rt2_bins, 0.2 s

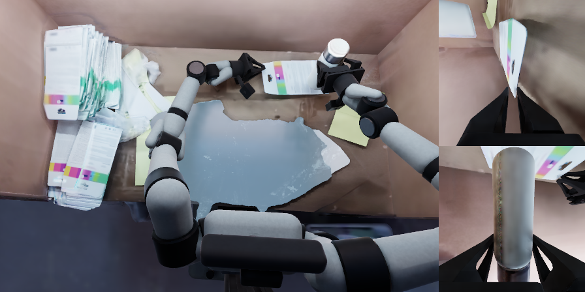R 543 -230 209, 90 20 -39, -22 98 0, 65. L 613 -48 46, 29 -86 -41, -14 39 -91, 16. Base. Camera 100 54 903, 24 4 -97, 5 -100 -3

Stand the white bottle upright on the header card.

0 136 137 123 128 127 124 99 129 130 122 140 132 130 208 128 128 128
